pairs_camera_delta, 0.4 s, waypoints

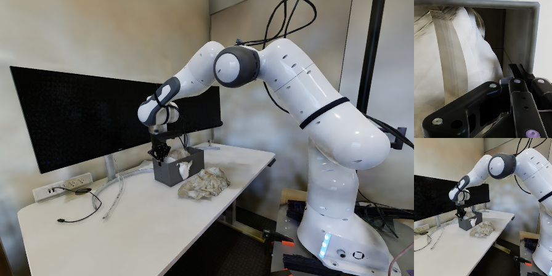R -243 134 847, 3 97 22, -62 19 -76, 5. Camera 430, -3 -97 -22

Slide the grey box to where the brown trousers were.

position x=-31 y=+34 z=-164 rotation rx=-0.4 ry=-14.6 rz=-4.1 grip=-5
